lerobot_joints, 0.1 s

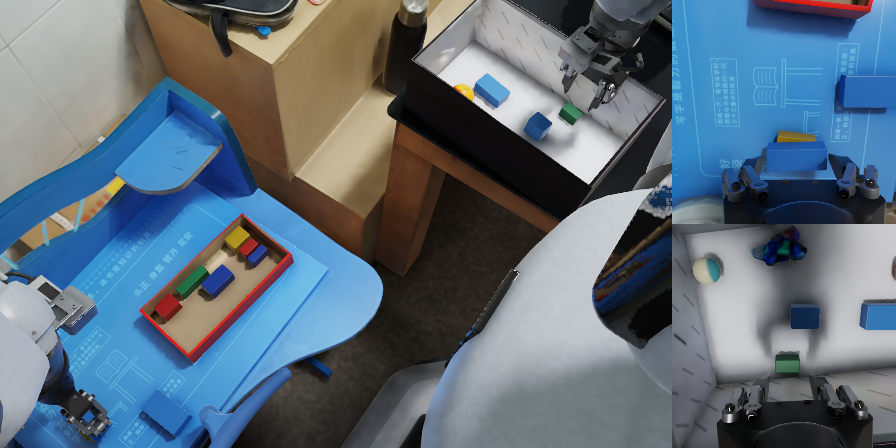R joints -72 -42 -21 121 31 -10 -25, 160 -541 55, -3 -16 -99, 98 -19 0, 46. L joints -52 -70 135 -84 -64 22 37, 481 297 -7, -7 17 -98, -100 -5 6, 75. Camera 126 184 912, 24 -33 -91, -81 -58 0
{"right_j1.pos": -71.8, "right_j2.pos": -41.9, "right_j3.pos": -21.0, "right_j4.pos": 121.1, "right_j5.pos": 30.8, "right_j6.pos": -9.6, "right_j7.pos": -25.1, "right_grip.pos": 52, "left_j1.pos": -52.0, "left_j2.pos": -69.6, "left_j3.pos": 134.9, "left_j4.pos": -84.2, "left_j5.pos": -63.6, "left_j6.pos": 22.1, "left_j7.pos": 36.8, "left_grip.pos": 83}

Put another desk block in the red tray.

{"right_j1.pos": -71.8, "right_j2.pos": -41.9, "right_j3.pos": -21.0, "right_j4.pos": 121.1, "right_j5.pos": 30.8, "right_j6.pos": -9.6, "right_j7.pos": -25.1, "right_grip.pos": 52, "left_j1.pos": -52.1, "left_j2.pos": -69.6, "left_j3.pos": 135.3, "left_j4.pos": -84.2, "left_j5.pos": -63.7, "left_j6.pos": 21.9, "left_j7.pos": 36.8, "left_grip.pos": 65}
